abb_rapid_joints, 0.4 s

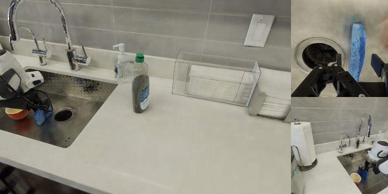R joints 11 51 -2 -118 -9 183 12, 586 111 -117, 23 2 -97, -12 99 -1, 55. Camera 72 -582 494, 76 24 -60, 30 -95 -1
MoveAbsJ [11.4,50.7,-1.9,-117.9,-9.4,182.9,12.1], vmax, fine, tool0;
g_MoveTo 55.2;

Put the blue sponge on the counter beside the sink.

MoveAbsJ [11.2,53.2,-1.8,-115.4,-9.4,183.7,11.9], vmax, fine, tool0;
g_MoveTo 55.1;
